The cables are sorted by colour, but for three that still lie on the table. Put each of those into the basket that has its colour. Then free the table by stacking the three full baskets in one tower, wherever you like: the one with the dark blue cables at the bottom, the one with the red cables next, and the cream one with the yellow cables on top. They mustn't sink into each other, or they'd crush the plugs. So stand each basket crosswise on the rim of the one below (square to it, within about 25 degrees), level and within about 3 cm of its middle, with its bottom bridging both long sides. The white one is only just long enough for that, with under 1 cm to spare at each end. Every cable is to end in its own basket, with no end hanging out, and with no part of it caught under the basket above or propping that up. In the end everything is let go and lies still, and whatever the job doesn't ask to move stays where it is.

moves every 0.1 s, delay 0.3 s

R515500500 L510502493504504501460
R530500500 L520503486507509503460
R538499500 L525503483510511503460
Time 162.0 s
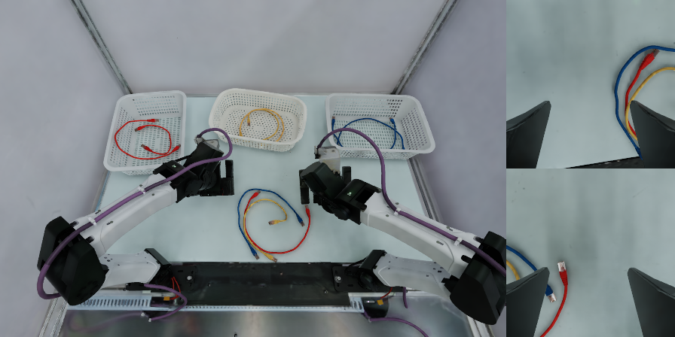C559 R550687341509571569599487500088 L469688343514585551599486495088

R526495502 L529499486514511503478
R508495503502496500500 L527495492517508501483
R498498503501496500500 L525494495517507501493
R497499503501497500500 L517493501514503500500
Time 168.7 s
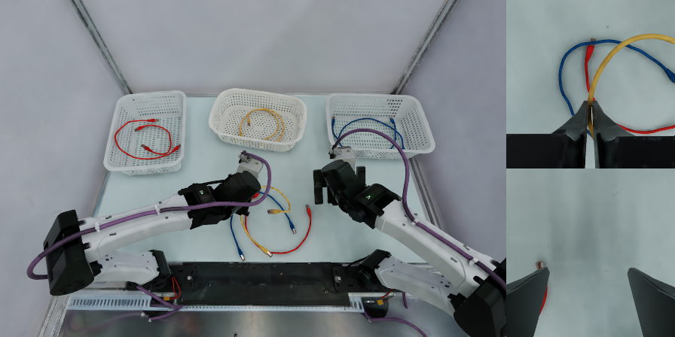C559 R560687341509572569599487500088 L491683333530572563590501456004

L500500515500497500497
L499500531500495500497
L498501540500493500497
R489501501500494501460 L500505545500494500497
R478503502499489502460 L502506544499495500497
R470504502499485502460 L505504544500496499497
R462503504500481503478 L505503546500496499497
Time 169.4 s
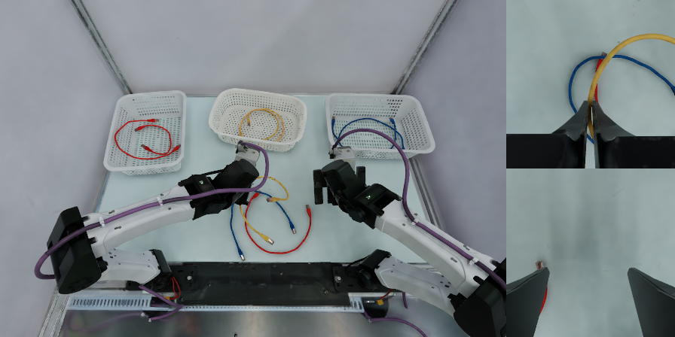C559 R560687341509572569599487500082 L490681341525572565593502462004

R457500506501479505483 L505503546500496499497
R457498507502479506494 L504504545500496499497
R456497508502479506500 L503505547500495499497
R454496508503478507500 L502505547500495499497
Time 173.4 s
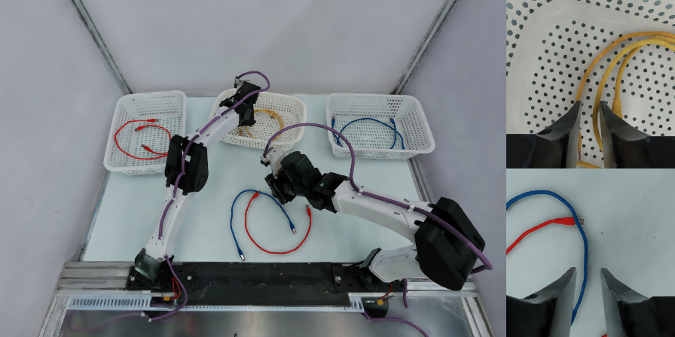C559 R514693345450572548569499573028 L487704426495572569600501506020

R501502499 L497435503515501493500
L496433504516501493500
L484437506510501496500
L476449506504501499500
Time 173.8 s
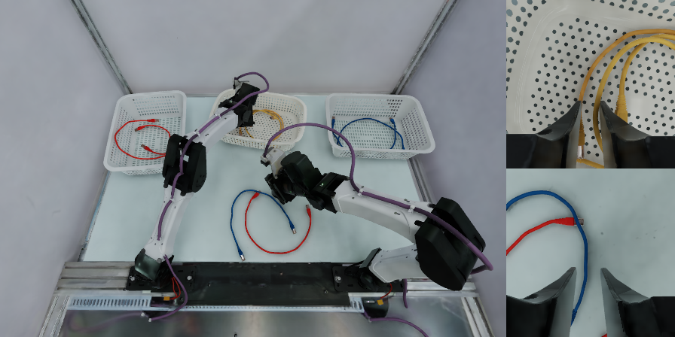C559 R514693345450572548569499573028 L486703425495571570600501507020

L470465503498502501500
L479474499497503501500
L485480495496505501500
L492484492495506501500
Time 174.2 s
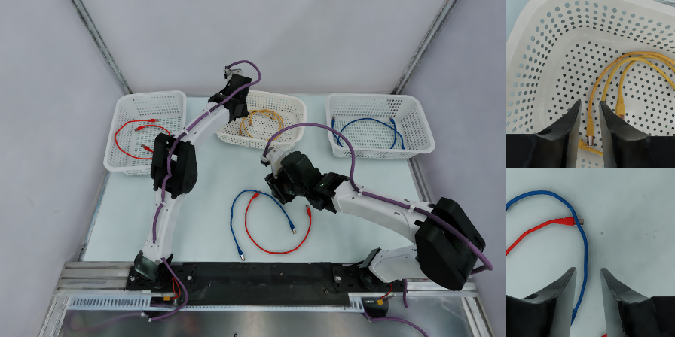C559 R514693345450572548569499573028 L481690427495565576599497510020

L493483493496507501500
L496481495497507500500
L494484496497506500500
L494485497497505500500
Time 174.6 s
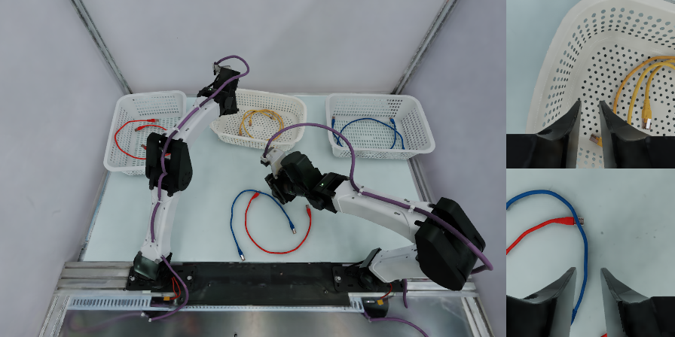C559 R514693345450572548569499573028 L472688427491568572599500512020

L496486497498505499500
L498489497497505500500
L498494496497506500500
L500493497497506500500
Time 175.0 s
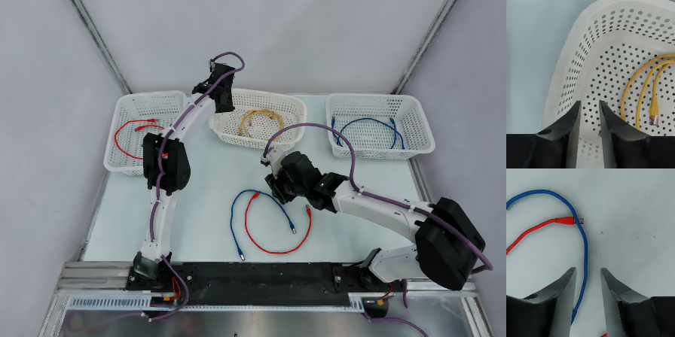C559 R514693345450572548569499573028 L469686427491570571599501511020

L502497497498506499500
L504497497498505499500
L507497497499505499500
L507496497499505499500
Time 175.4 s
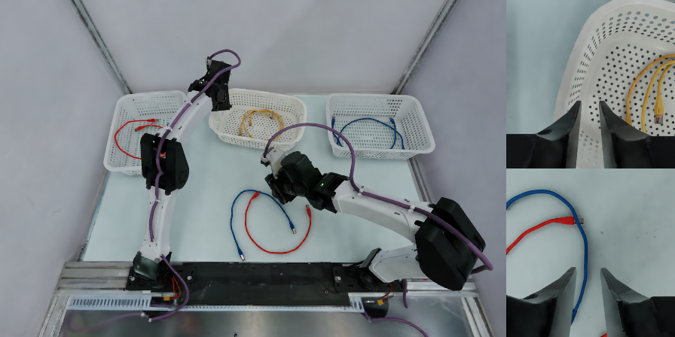C559 R514693345450572548569499573028 L466685427491571570599502511020

L507497497499505499500
L507496497499504499500
L505496498500503499500
L504495499
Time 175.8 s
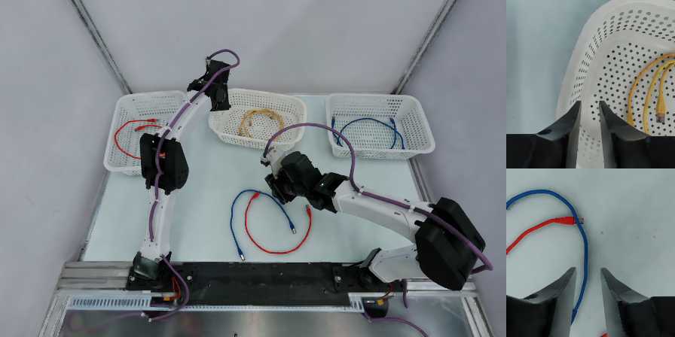C559 R514693345450572548569499573028 L466685427492572569600502510020

L503495500
L502495500
L501495501
L500495501
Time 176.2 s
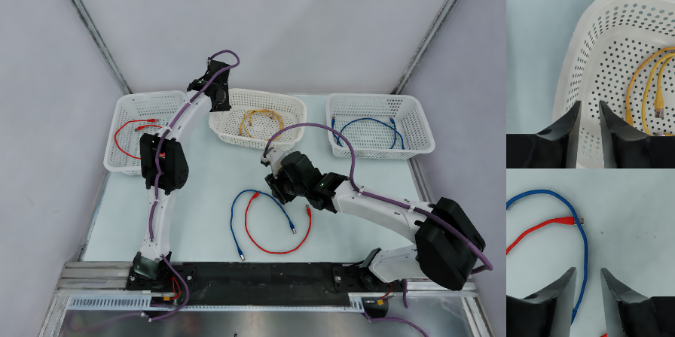C559 R514693345450572548569499573028 L467685426494573568600502507020

L500495501
L499495501
L500495501
L500495501
L500495501
L499495501
L499495501
L500495501
R496514502 L500496501
R493529503 L500496501
R490538505 L500497501
R488542508
R485538513503500503500
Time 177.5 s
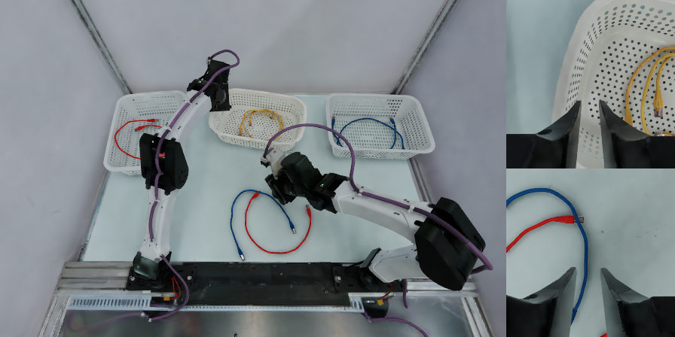C559 R514695344450573547568499573028 L467685426495573568600501507020

R485520515505501505500
R487506514505501506500
R489495512505501505500
R494498507503501503500
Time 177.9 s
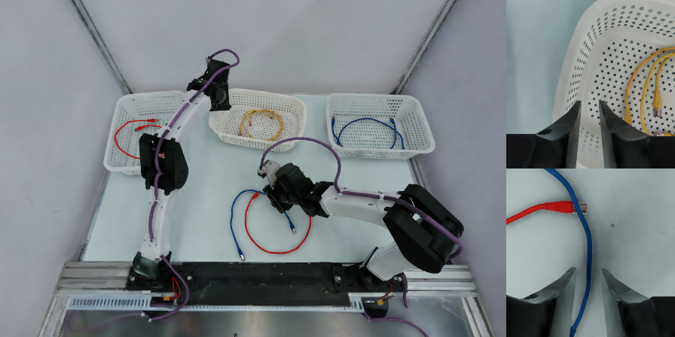C559 R514710343453577543567500574028 L467684426495572569600501507020

R495499506502501502500
R496500505
R497500504501501502473
R498500503501501501473
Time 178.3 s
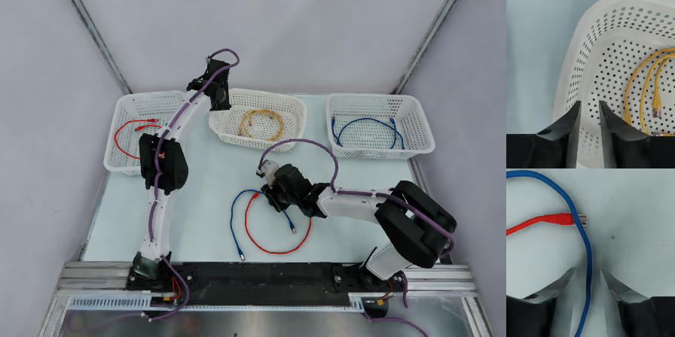C559 R512710345450574546567500574028 L467684426495572569600501507020

R499499502501501501484
hold
hold
hold
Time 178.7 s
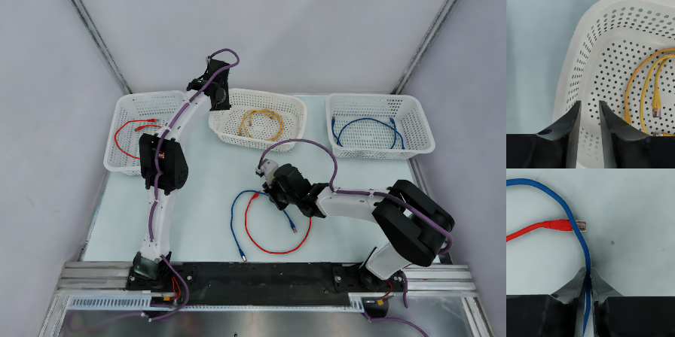C559 R511710346449573547568500574005 L467684426495572569600501507020

R501486501
R501471501
R500451501
R499432502
R497419503
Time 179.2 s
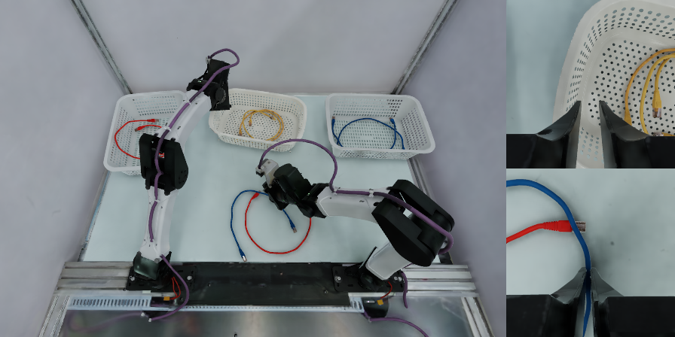C559 R511710346450573547568500573005 L467684427494572569600501507020

R501421499
R506450494497499497496
R509475492496499496496
R511494490495499495496
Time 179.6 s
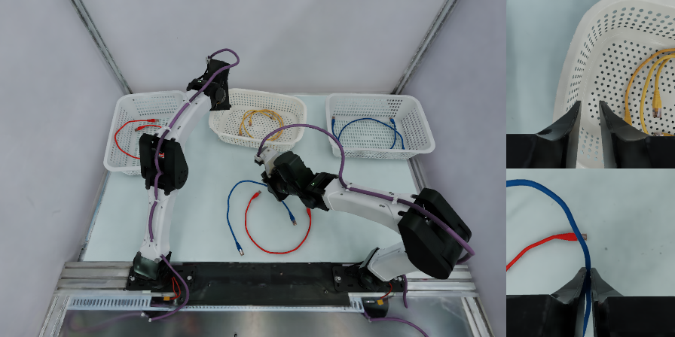C559 R509693348448570549568500573005 L467684427494572569600501507020

R509498491496499496496
R505494494498499498496
R502491496
R501490498
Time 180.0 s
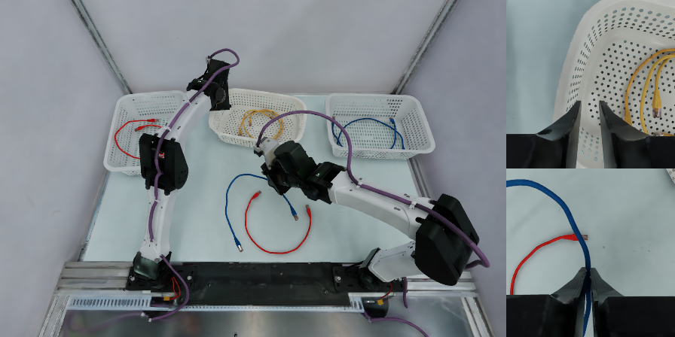C559 R509685347449571548568500573005 L467684427494572569600501507020

R499488500
R498489501
R498493501
R499498500
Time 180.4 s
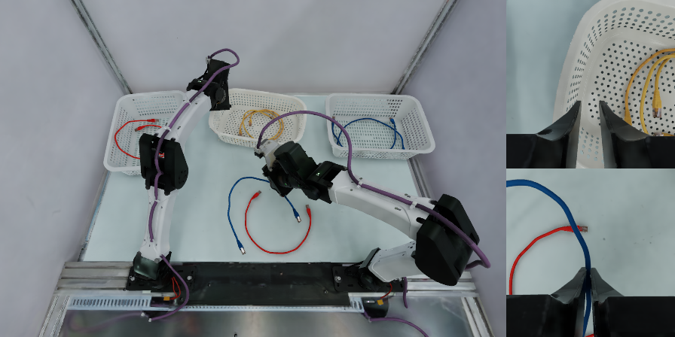C559 R511685346451574546568500573005 L467684427494572569600501507020

hold
hold
hold
hold
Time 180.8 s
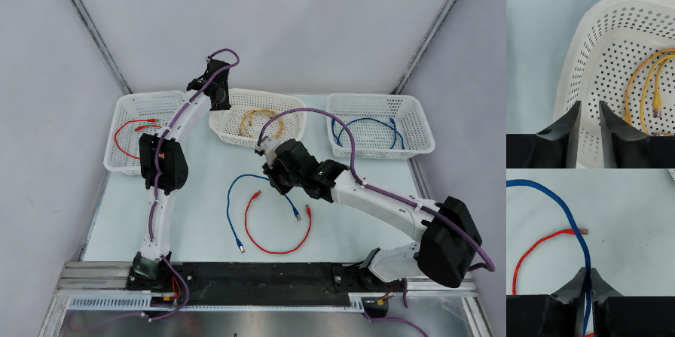C559 R511683346450573547568500573005 L467684427494572569600501507020

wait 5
R512501508500502500496 L503503486498502500508
R525500516500504500496 L507505473496504501508
R536500523500506500496 L510507460495506501505
R543500525500507500496 L516505454495507500500
R542503521499506499496 L519504453496508500500
R541505518498505499496 L520506454495508500500
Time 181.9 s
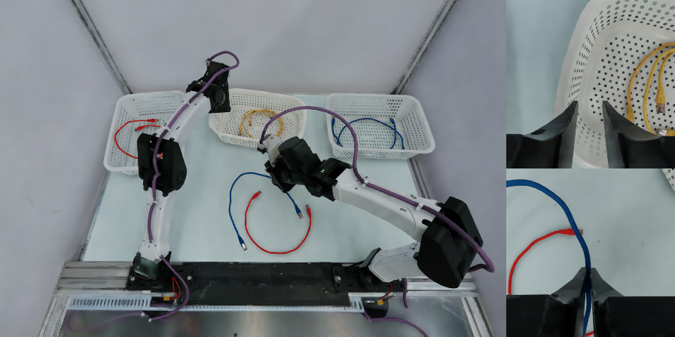C559 R514682349451572549570499572005 L466685423494574567600502506027

R529507510497503499496 L514509467496506499500
R530508509497503499496 L513512466495506499500
R531507510497503499496 L512515461494507499500
R538506515497504499496 L514517452492508500500
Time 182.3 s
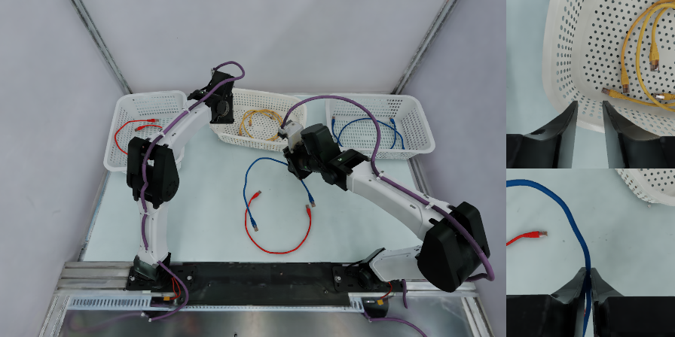C559 R526680359455570555576499564005 L471684409497576565600504500027

R531506510497503499496 L515512461493507499500
R528505511497503499496 L516510462494507499500
R528504513497502500496 L514513459493507499500
R535504518497504500496 L512519448490507500500
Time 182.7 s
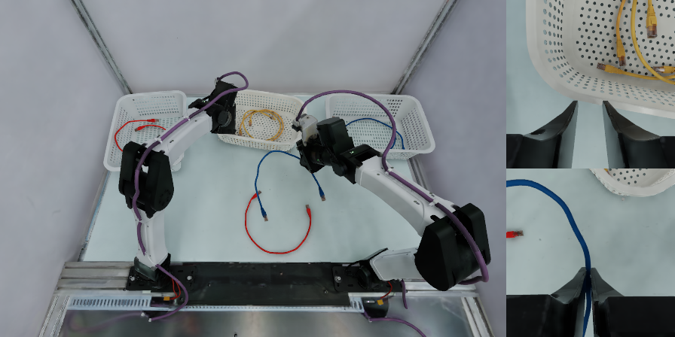C559 R537680364459571557580499560005 L473686399500578562600505495027

R528503516497504500496 L511516458492506500500
R525502517497503500496 L512515458492507500500
R525502518497502500496 L511518455491507500500
R532501523497503501496 L511521447489507501500
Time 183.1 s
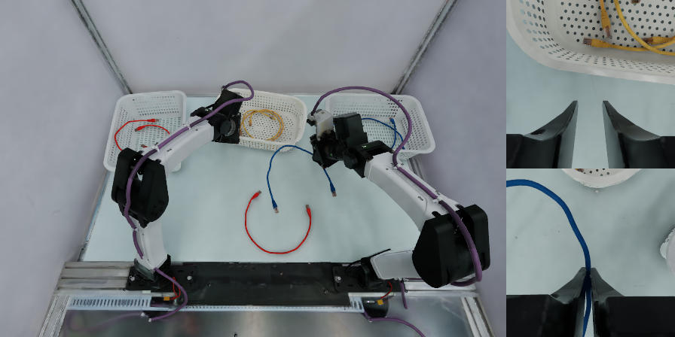C559 R547680369462571559584499555005 L477686389503580560599504489027

R528503518497504500496 L510519456490506501500
R526503517497503501496 L509517455490506501500
R525503517497503501496 L507519452490506502500
R532502522497504501496 L507523443488507503500
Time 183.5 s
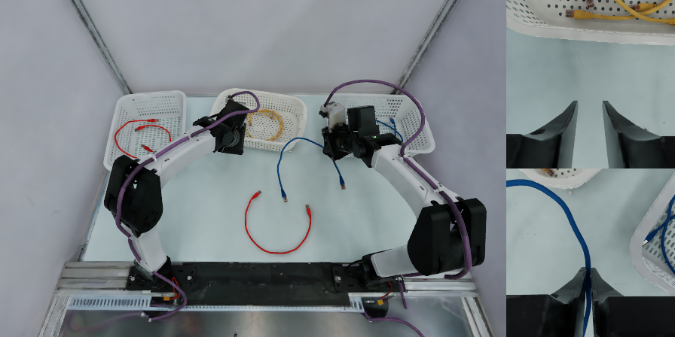C559 R557680375466571561586498550005 L481687379507582557599503483027

R528503518498504501496 L505520452489506502500
R527504517497503501496 L505520452489506502500
R527504517497503502496 L503521451489506503500
R534502523498504502496 L504523443488507504500
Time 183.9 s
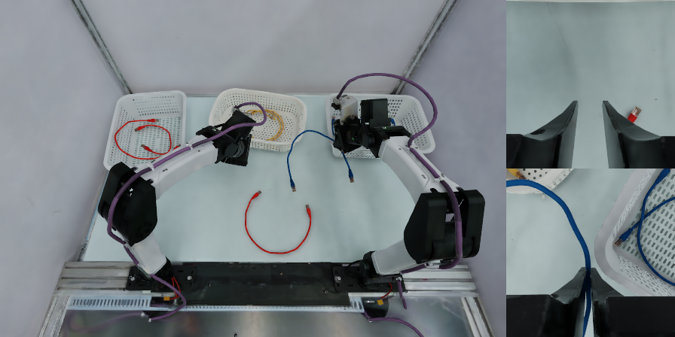C559 R566679381469571563589498545005 L485688368510583554597503478027

R528503517498504501496 L503521452489506504500
R526504516497504501496 L503520451489506504500
R526504517497504502496 L501521451488505504500
R533504523497505502496 L501523443487506504500
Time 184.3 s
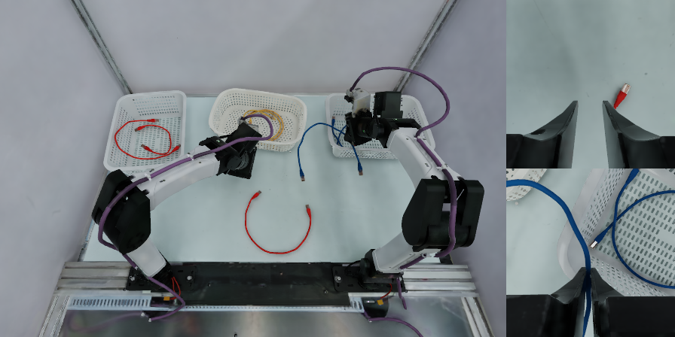C559 R576679387473571565592498540005 L489690358513585550596502472027

R529506517497505502496 L500522452488505504500
R529507515497505502496 L495519465490503504500
R528506516497504502496 L490517479492501504500
R534504522497505502496 L488517484492500505500
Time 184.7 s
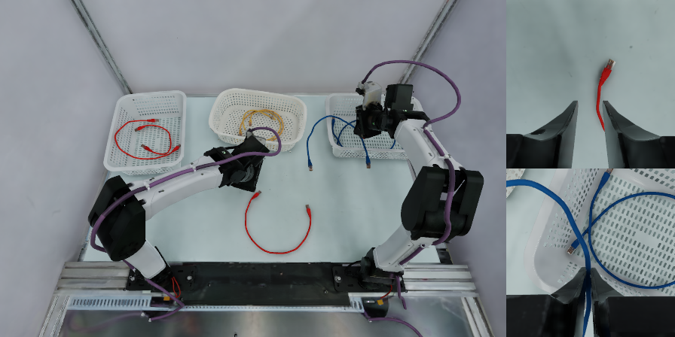C559 R585678394477571567594498535005 L493691347516587546594500466027

R528505517497504502496 L488517485493500505500
R528507515497505502496 L488516485493501505500
R528508514496504503496 L489515487494501505500
R535506521497505503496 L493510491495501503500
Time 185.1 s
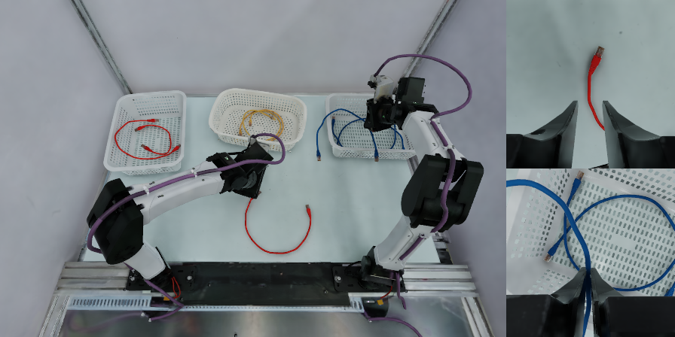C559 R595678400481571568596498529005 L494692343517588544594499465027

R529507516497504502496 L498504496
R529509513496505502496 L500502499
R527510513496505503496
R532507519497506503496
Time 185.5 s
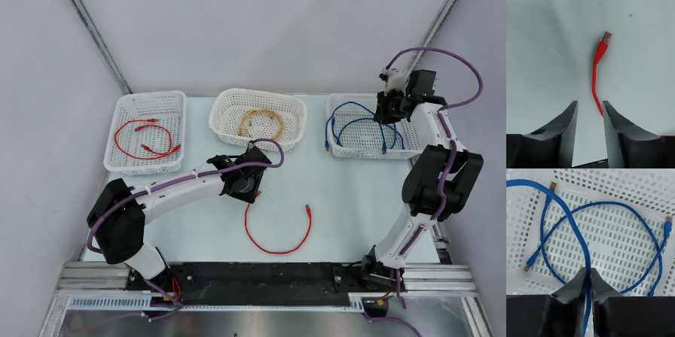C559 R604677406485570569597498523005 L491695340514591539593501464027

R536513518497507503496
R534519514495508503496
R525527509495506503496
R518532507495504503496
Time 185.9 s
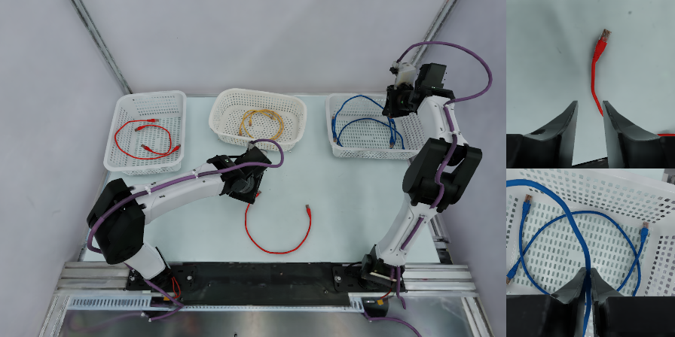C559 R613677413489570571598497519005 L492695339514591538593501464027

R512542503496503503496
R510548503497503502496
R509549503499502502496
R507556502498502502496
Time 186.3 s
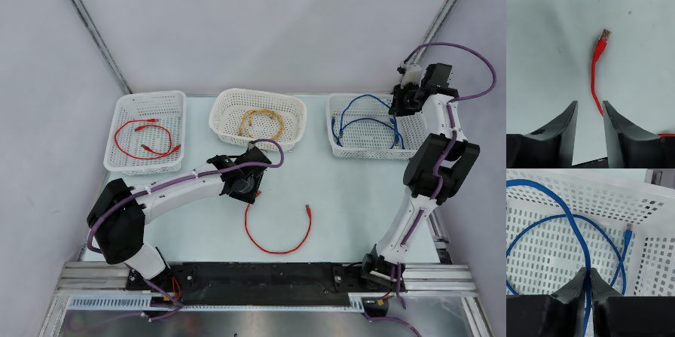C559 R620682416491572569599499515005 L492695339514591538593501464027

R507559502
R506557502
R506543500
R505528500
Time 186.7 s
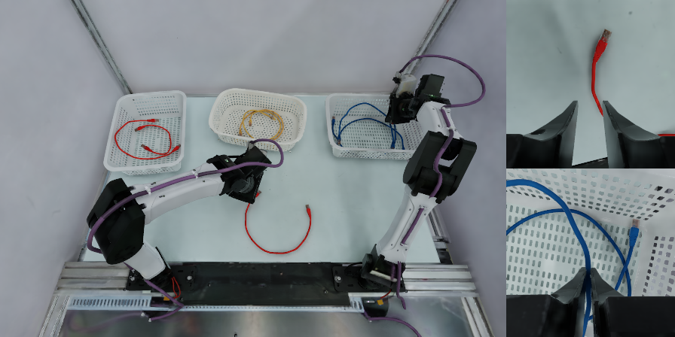C559 R621693416491572568599499514005 L491695339514591538593501464027

R505516500
R505515499
R505516498499502502516
R505516497499502502516
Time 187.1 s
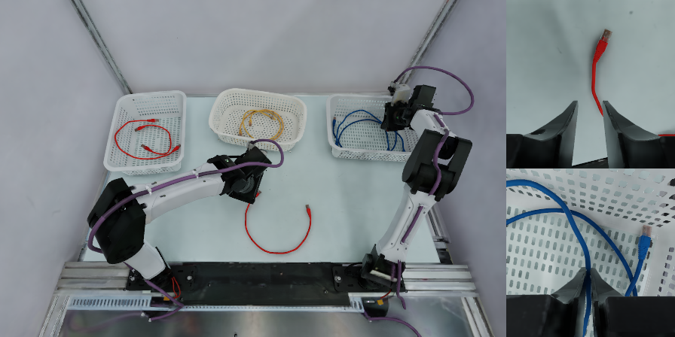C559 R621702417490572569599499515005 L491695339514591538593501464027

R504516497498502502514
R502513497498502502500
R499507498
R498501499
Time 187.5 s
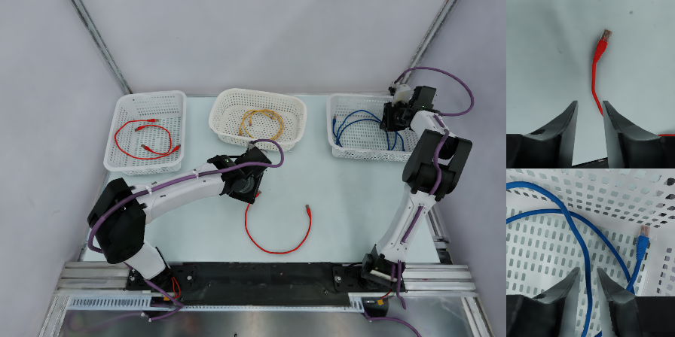C559 R622703417491572569599499514020 L491695339514591538593501464027

R498498500
R498482501503500499500
R499467501506499498500
R499462500506499498500
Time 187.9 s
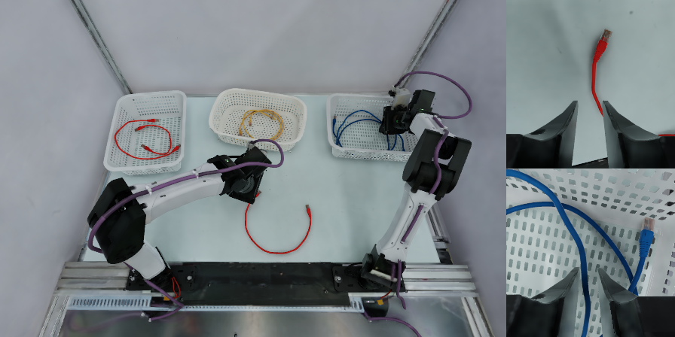C559 R623707416491573568599501512020 L491695339514591538593501464027

R499446501509499497500
R499432502512499496500
R499429501512499496500
R499428500512499496500
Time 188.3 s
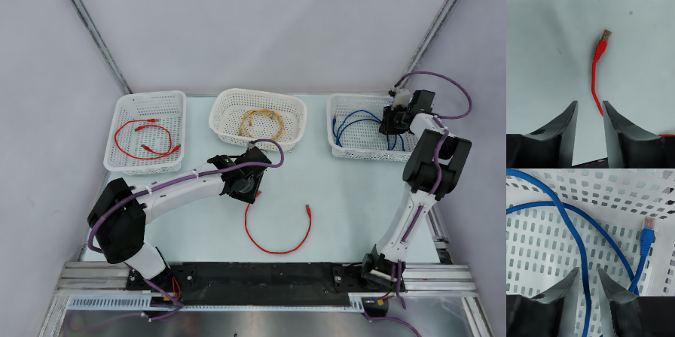C559 R623706416491572568599501512020 L491695339514591538593501464027

R498431499512499496500
R498437498511499497500
R498434498511499497500
R498432498512499497500
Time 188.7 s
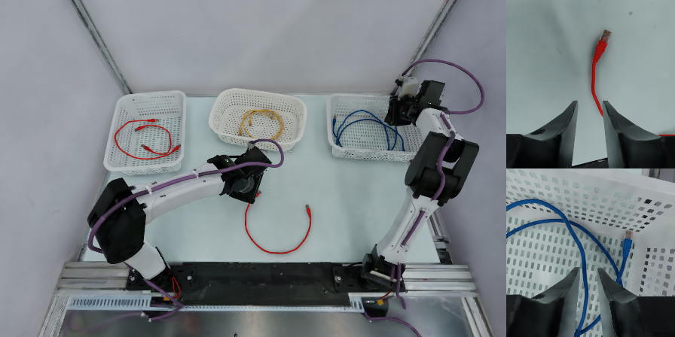C559 R623691417494566575599496512020 L492695339514591538593501464027

R499432498512500496500
R500440499511500497500
R500441499511500497500
R500445499510500497500
